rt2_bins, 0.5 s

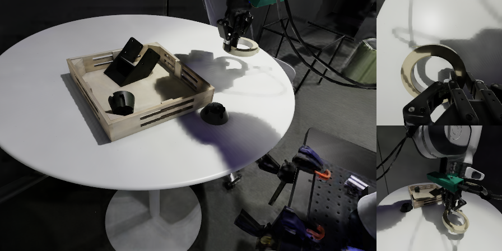R 520 -254 78, -3 -1 -100, 38 92 -2, 20. Camera 325 435 381, 29 -67 -68, -87 -48 10

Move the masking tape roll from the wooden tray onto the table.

0 128 127 97 127 128 129 255
